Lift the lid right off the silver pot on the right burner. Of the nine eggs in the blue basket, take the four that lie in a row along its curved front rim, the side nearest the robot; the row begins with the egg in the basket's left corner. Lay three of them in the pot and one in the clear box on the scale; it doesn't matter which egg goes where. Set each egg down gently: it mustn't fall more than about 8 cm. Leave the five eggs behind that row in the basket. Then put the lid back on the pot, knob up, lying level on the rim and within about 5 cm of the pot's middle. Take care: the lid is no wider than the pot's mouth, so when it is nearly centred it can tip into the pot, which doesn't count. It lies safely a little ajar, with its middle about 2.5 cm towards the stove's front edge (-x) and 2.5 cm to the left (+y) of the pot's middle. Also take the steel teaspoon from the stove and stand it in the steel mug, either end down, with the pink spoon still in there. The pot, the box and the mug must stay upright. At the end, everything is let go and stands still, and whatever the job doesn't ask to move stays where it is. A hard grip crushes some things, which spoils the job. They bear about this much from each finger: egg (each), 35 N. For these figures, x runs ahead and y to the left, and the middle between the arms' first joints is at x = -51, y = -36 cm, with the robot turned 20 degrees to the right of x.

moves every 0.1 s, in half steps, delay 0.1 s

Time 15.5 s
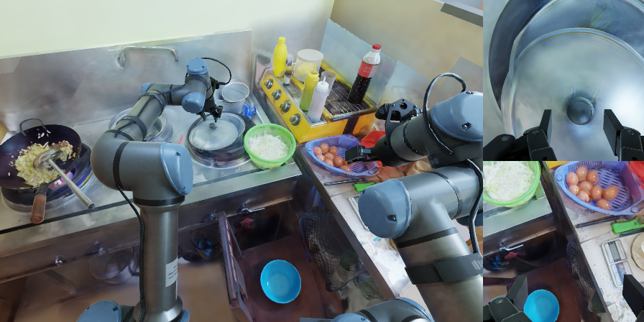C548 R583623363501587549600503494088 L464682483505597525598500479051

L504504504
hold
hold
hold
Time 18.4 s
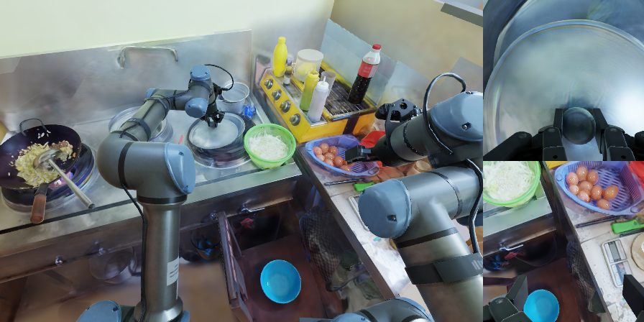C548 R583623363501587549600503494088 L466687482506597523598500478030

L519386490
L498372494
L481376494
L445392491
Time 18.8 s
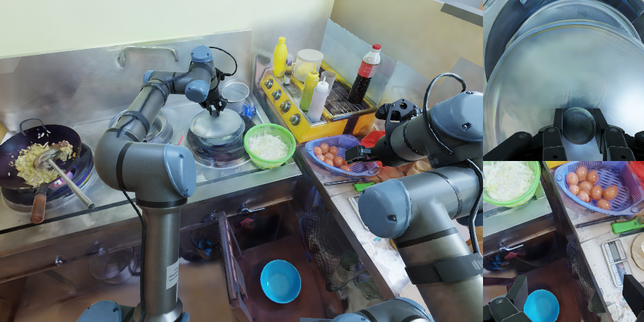C548 R583623363501587549600503494088 L469668481506597523598500478030

L421408489
L403420486
L400422484
L400422484
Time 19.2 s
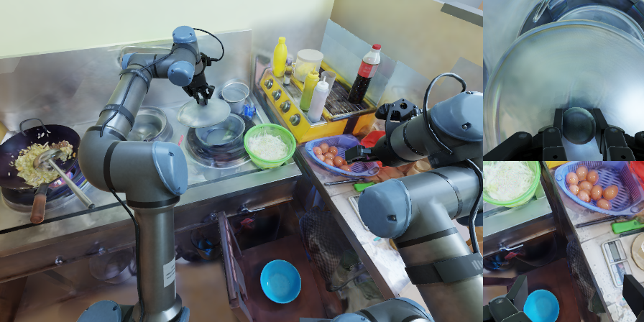C548 R583623363501587549600503494088 L455652479506597523598500478030

L400424482
L400424484
L398424482
L398422484
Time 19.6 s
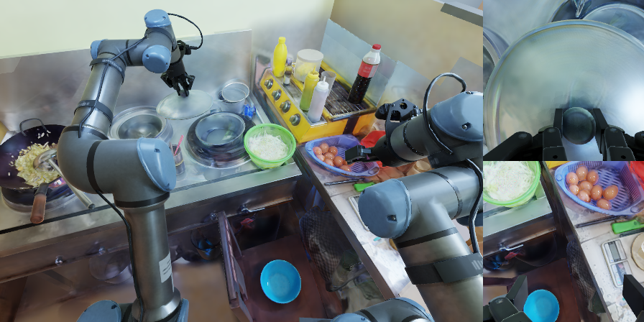C548 R583623363501587549600503494088 L437640476506597523598500478030

L398422482
L400424482
L400426482
L414434485
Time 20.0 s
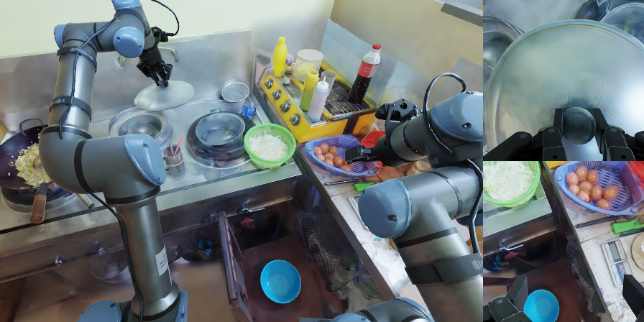C548 R583623363501587549600503494088 L419627473506597523598500478030

L427446488
L459474493
L482488498
hold
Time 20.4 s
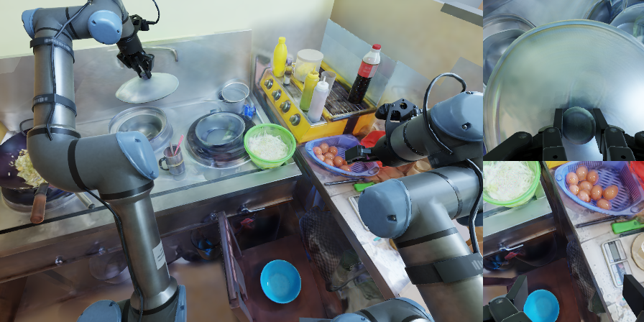C548 R583623363501587549600503494088 L407618471506597524598500478030

hold
R499500506
R496502526498500500500
R491506557496498500500
R487514589492498499500
R488526617490498499500
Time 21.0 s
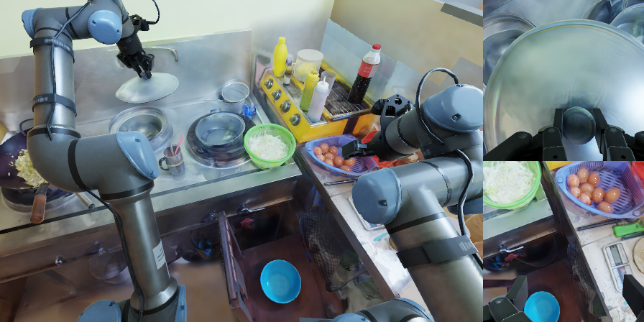C548 R582624370500588547600503495088 L407618471506597524598500478030

R490542641488498499500
R493562661488496501500
R499584675486496501500
R507606682486496503500
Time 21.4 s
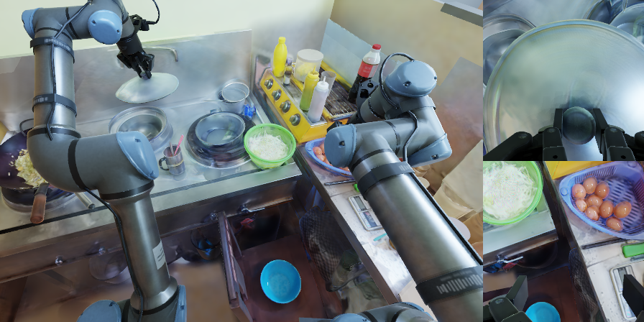C548 R581632395500591541600502496088 L407618471506597524598500478030

R517630681484498503500
R527652674486496503500
R534666662486496503500
R538674643488496505500
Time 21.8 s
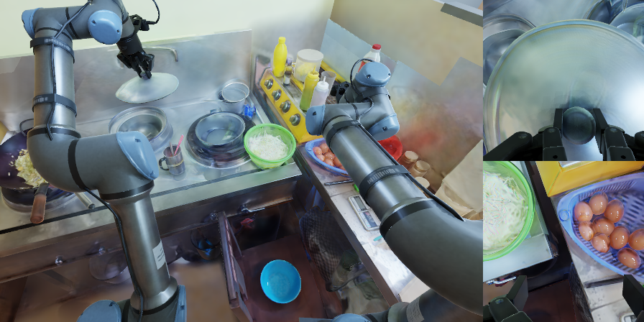C548 R584656428497595532600503498088 L407618471506597524598500478030

R538674621488498505500
R538664597490498505500
R534642575492498503500
R529610554494500502500
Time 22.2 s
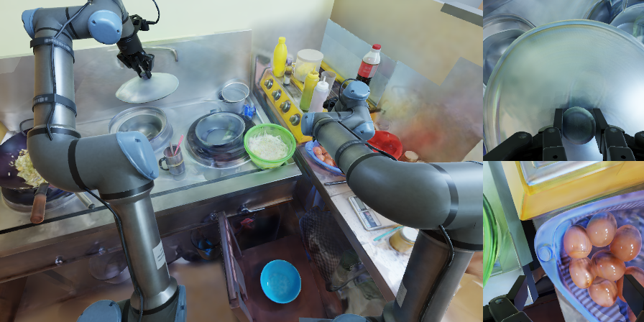C548 R591687449494597525600506499088 L407618471506597524598500478030

R517570531
R507530513
R500508504
hold
